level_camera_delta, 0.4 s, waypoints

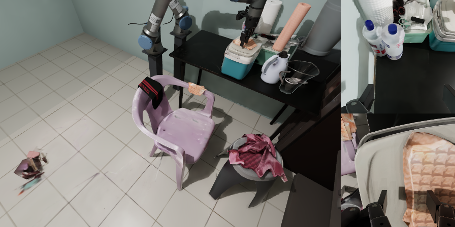R 487 566 1052, 0 100 0, 70 0 71, 54. L 449 369 1506, 40 87 -30, -61 0 -80, 88. Camera 802, 1 78 63, 100 -1 0

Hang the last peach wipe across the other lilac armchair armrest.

R501508501500500501497
